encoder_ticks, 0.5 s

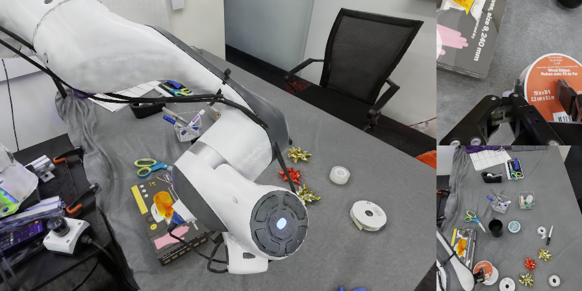R joints -38 53 -25 -78 47 97 0, 448 -454 104, 18 56 -81, 95 12 29, 45. Camera 264 -721 618, 40 62 -67, 82 -57 -5
1619,2650,1758,1161,2580,3149,2045,45

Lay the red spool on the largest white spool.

1591,2748,1774,1285,2591,3129,2098,5
